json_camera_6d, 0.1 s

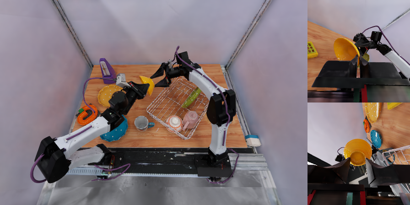R 4 -123 772, -94 18 30, 34 70 63, 55. L -38 -92 708, 43 -79 43, 60 -10 -79, 5. Camera 855, -2 -51 -86
{"right": {"position": [0.004, -0.123, 0.772], "rotation": [0.097, -0.690, 0.717, 0.335, 0.701, 0.629], "gripper": 0.055}, "left": {"position": [-0.038, -0.092, 0.708], "rotation": [-0.671, -0.599, -0.438, 0.604, -0.098, -0.791], "gripper": 0.005}}

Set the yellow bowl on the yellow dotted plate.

{"right": {"position": [0.004, -0.122, 0.773], "rotation": [0.104, -0.685, 0.721, 0.342, 0.705, 0.621], "gripper": 0.014}, "left": {"position": [-0.037, -0.092, 0.705], "rotation": [-0.673, -0.604, -0.427, 0.589, -0.087, -0.804], "gripper": 0.000}}
